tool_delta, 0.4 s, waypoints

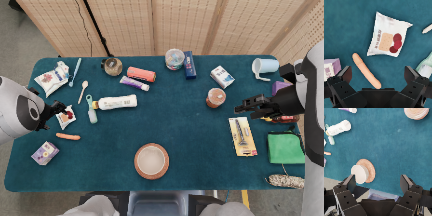R 259 514 179, -51 86 4, 86 52 -6, 72. L -476 746 228, -1 100 0, 69 1 72, 85. Camera 854, 0 93 36, 100 1 0

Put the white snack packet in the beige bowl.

R500500500500500500499 L520517510499500521500
